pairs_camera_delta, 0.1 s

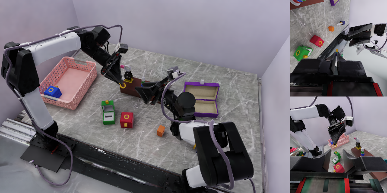R -12 -41 746, -73 -65 22, 57 -39 73, 43. L -101 -65 787, 78 60 19, 44 -32 -84, 7. Camera 799, -1 -62 -78

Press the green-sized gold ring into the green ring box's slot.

R: position x=+6 y=+12 z=-8 rotation rx=-0.3 ry=-1.4 rz=-1.8 grip=+1 | L: position x=-23 y=+32 z=+22 rotation rx=+20.0 ry=+5.1 rz=+15.3 grip=-7
